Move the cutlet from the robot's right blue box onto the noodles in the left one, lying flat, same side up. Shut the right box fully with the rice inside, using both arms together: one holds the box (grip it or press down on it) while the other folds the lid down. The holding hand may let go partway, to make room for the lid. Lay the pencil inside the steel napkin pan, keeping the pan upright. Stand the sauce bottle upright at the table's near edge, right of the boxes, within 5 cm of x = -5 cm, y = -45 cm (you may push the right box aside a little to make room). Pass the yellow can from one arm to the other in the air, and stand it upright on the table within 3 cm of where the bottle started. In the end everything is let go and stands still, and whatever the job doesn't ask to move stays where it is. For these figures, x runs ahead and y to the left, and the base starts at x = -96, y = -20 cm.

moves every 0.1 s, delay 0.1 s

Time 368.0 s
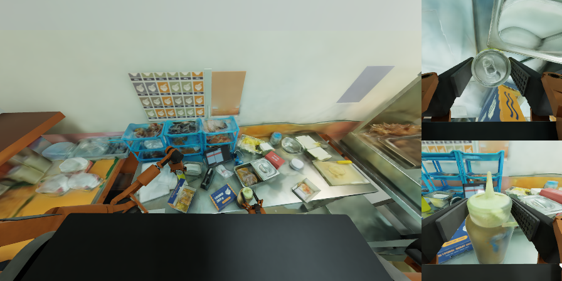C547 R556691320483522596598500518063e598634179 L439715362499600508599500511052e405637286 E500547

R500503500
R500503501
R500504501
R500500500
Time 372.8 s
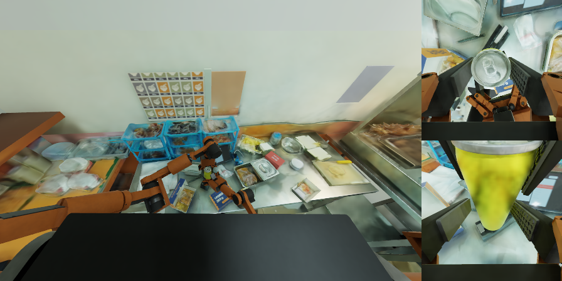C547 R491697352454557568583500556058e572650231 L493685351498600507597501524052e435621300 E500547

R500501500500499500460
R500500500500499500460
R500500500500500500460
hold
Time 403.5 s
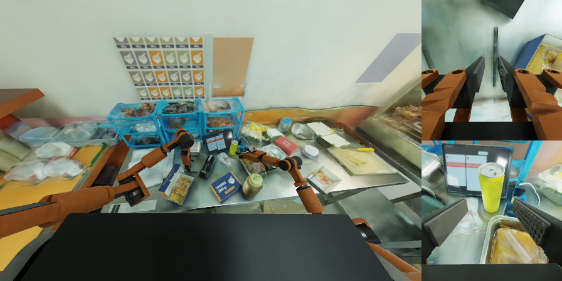C547 R551664382460557572587500549071e618642258 L461681356499600498497498400022e407620306 E500547

L480464539506502486500
L471468546507501486500
L470472548506501487500
L469475550506501487500
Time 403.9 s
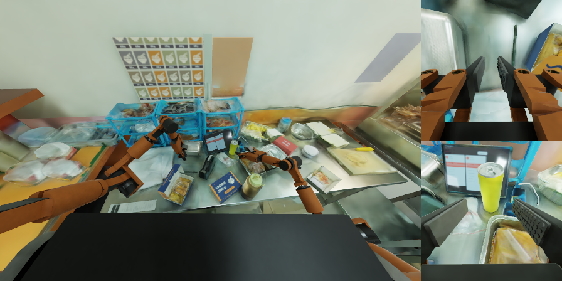C547 R551664382460557572587500549071e618642258 L453667371517598504494505400022e397614311 E500547

L469476551507501487500
L473481547506501487500
L477484544505501488500
L483490536504500490500
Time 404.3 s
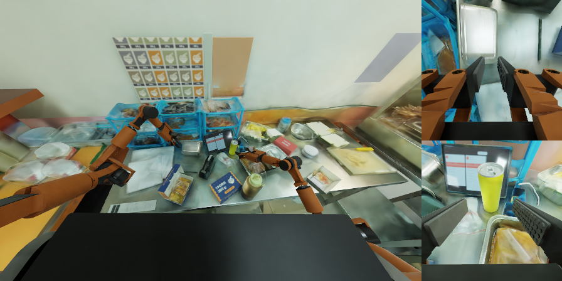C547 R551664382460557572587500549071e618642258 L441659392536593511493515401022e387606314 E500547

L489494529504500492500
L492497521503500494500
L494498516502500495500
L498499509501500497500
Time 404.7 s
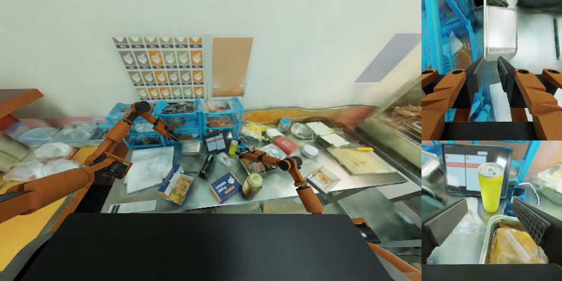C547 R551664382460557572587500549071e618642258 L437657403546588515494520402022e384601317 E500547

L500499502
hold
hold
hold
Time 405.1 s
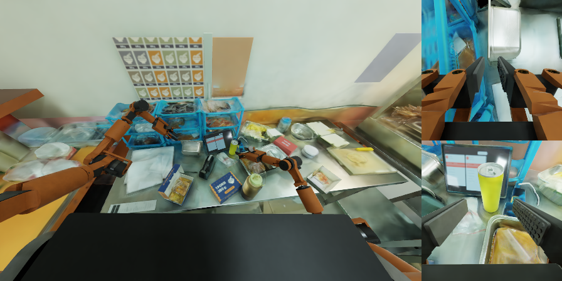C547 R551664382460557572587500549071e618642258 L437656405547587516495521402022e385600318 E500547

hold
L505507504499500500500
L510514509497501500500
L511515508
L509513505
L508512503
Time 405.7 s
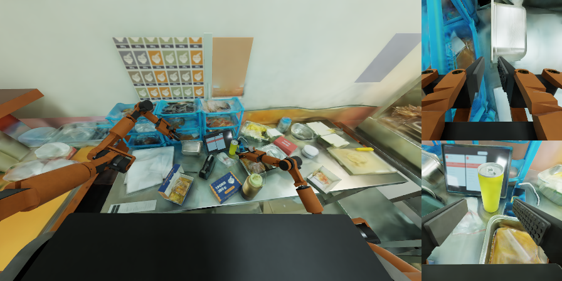C547 R551664382460557572587500549071e618642258 L440661407548587513494518402022e389596320 E500547

L506511502
L505509501
L504508501
L502505501
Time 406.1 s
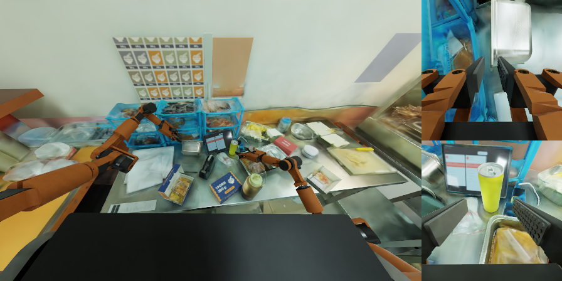C547 R551664382460557572587500549071e618642258 L442665408548587513494518402022e391596321 E500547

hold
hold
hold
L500500500499500500477
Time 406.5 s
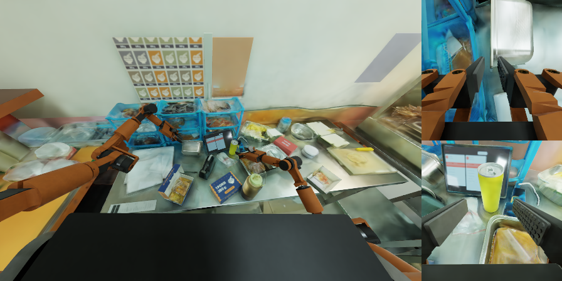C547 R551664382460557572587500549071e618642258 L443666408548587513494518402022e392596321 E500547

L500500500499500500477
L500500500500500500487
hold
hold
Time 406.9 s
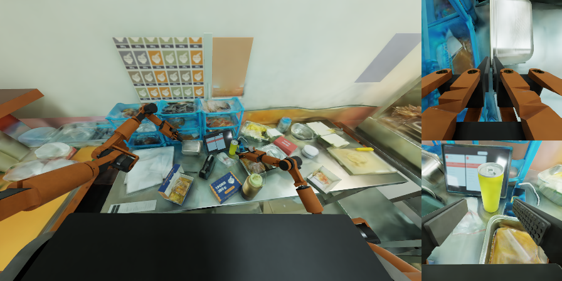C547 R551664382460557572587500549071e618642258 L443666408547587513494518402004e392597320 E500547

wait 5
L500497495506500500497
L500493489513500499497
L497498483515500499497
L497497483515500500497
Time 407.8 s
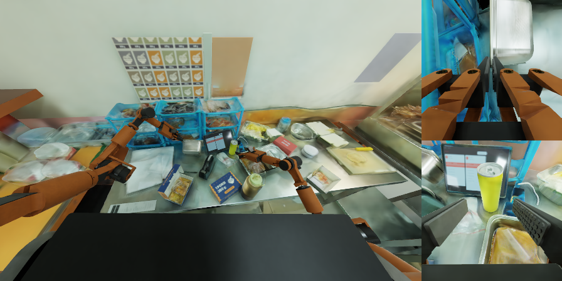C547 R551664382460557572587500549071e618642258 L444663406548584524494530405004e386608313 E500547

L498497483515500500497
L499497484515500499497
L499498484515500499497
L498502483514500500497
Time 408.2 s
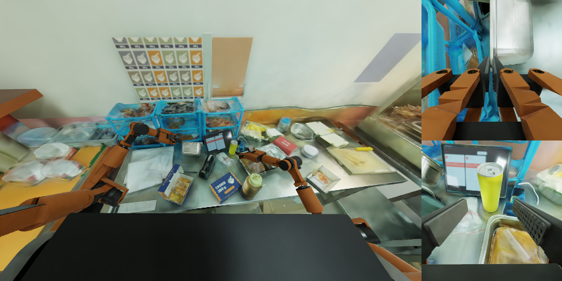C547 R551664382460557572587500549071e618642258 L443661399549576542494551414004e379624296 E500547

L498500483515500499497
L498501483515500499497
L498503483515500499497
L499502483515500499497
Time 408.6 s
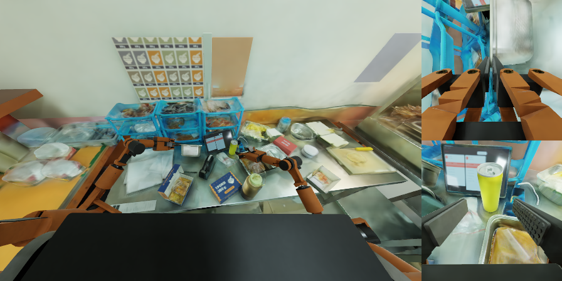C547 R551664382460557572587500549071e618642258 L443660393551564558494570428004e376636277 E500547

L498503483515500499497
L498504483515500499497
L499505483515500498497
L499505484515500499497
